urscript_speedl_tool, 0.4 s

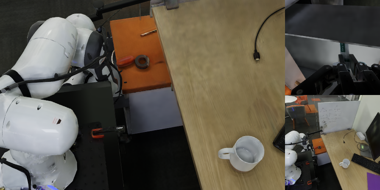R -191 1441 797, 25 83 49, -94 33 -8, 16. Camera 1121, 0 88 47, 100 0 0

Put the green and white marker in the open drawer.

speedl(in_tool([0.000, 0.002, 0.001, 0.00, 0.00, 0.00]), a=5)
rq_move(88)
